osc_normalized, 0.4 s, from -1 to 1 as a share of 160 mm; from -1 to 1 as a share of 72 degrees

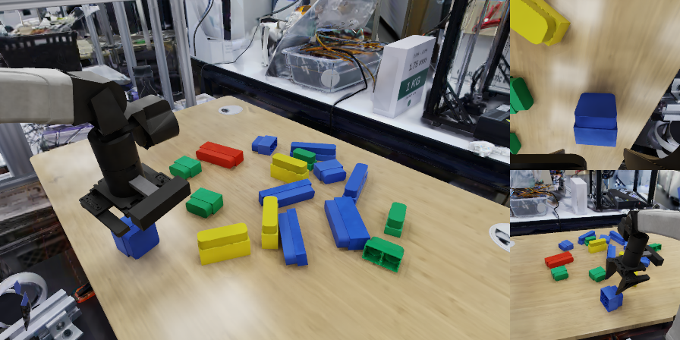R 265 128 99, 5 18 -98, -94 -32 -10, 74. Camera 224 -397 468, 45 71 -54, 83 -55 -4

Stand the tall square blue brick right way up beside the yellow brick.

[0.003, 0.008, -0.058, 0.038, 0.018, 0.009, -1.00]
